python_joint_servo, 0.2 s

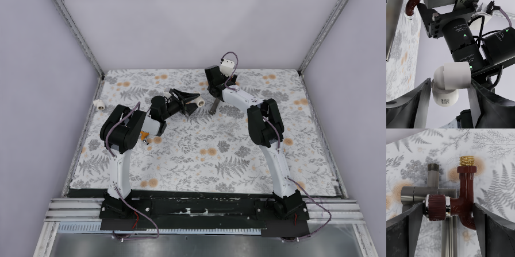R joints 26 142 116 -13 43 30, 597 -113 66, 81 -34 -48, -40 -92 -2, 69. L joints -19 126 58 66 33 -101, 453 24 128, 62 -79 -2, 18 12 98, 49. Camera -108 17 853, 49 2 -87, 1 -100 -2
right.servo_j([0.447, 2.472, 2.017, -0.233, 0.756, 0.525])
right.gripper.move(0.069)
left.servo_j([-0.329, 2.196, 1.018, 1.152, 0.574, -1.762])
left.gripper.move(0.049)

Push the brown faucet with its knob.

right.servo_j([0.450, 2.526, 2.019, -0.245, 0.746, 0.546])
right.gripper.move(0.048)
left.gripper.move(0.006)
